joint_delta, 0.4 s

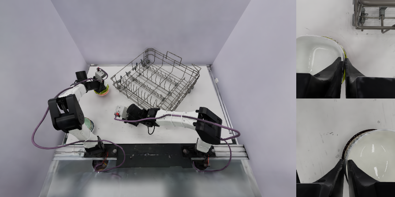R joints 68 102 70 -11 -1 -9, 171 129 105, 24 68 -70, 97 -24 10, 4. L joints 15 102 66 -15 39 40, 433 330 104, 63 -48 -60, -62 -78 -3, 3. Camera -111 10 853, 51 0 -86, 0 -100 0

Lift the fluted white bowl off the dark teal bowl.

R501491539467499502496 L502474547437504498497
